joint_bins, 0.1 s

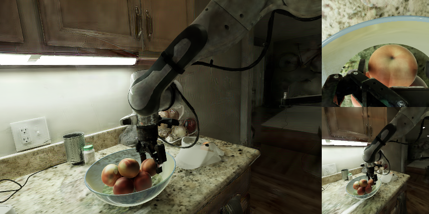R joints -6 34 1 -98 0 131 -76, 662 -55 60, -3 0 -100, -94 33 3, 88. Camera 319 400 380, 52 -84 -17, -85 -52 -7

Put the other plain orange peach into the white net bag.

128 128 128 128 128 128 128 253
